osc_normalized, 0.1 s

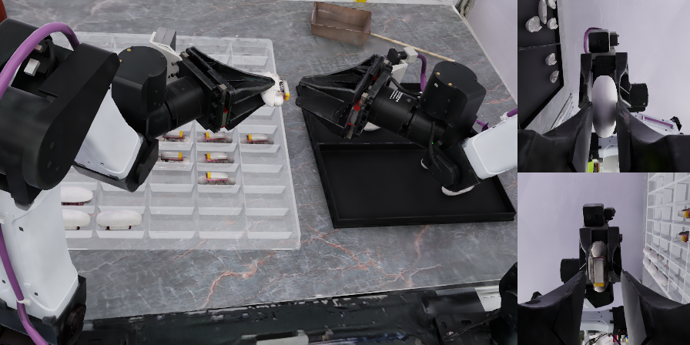R 307 -36 180, 58 81 -3, -3 -2 -100, 36. L 303 34 184, 56 -83 -1, 0 -1 100, 22. Camera -266 190 713, 61 -20 -77, -12 -98 16

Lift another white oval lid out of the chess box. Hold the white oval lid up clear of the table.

[0.027, -0.051, -0.032, -0.095, 0.012, 0.038, -0.07, -0.014, 0.045, -0.028, 0.069, -0.063, -0.068, 1.00]
